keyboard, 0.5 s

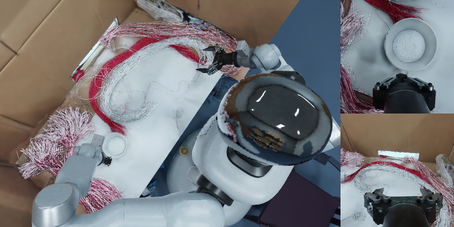R 121 999 513, -79 56 26, 33 2 94, 101. L -321 1213 79, 0 100 0, 98 0 -21, 2. Camera 1230, -1 97 25, 100 1 0

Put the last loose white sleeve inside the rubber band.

L> d1 f4 e1 x2
